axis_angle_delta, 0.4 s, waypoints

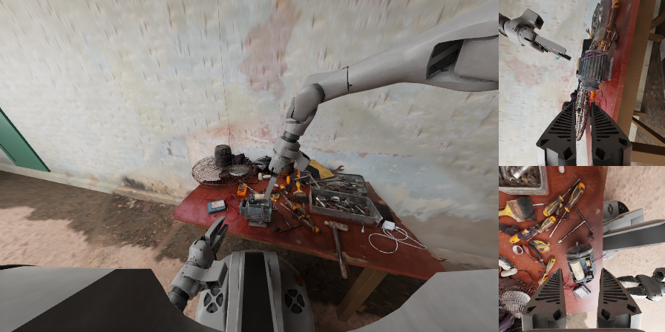R 256 -60 189, 7 25 -97, -95 31 1, 93. L 156 130 91, 95 -31 0, -6 -17 -98, 36. Base. Camera -244 23 561, 89 0 -46, 1 -100 0

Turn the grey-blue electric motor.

right position: 0.5 1.7 -0.1; rotation: -0.06 -0.10 0.99 2.7; gripper: 9.6
left position: 0.0 0.0 0.0; rotation: -0.97 0.26 0.05 0.1
base: 0.0 0.0 0.0
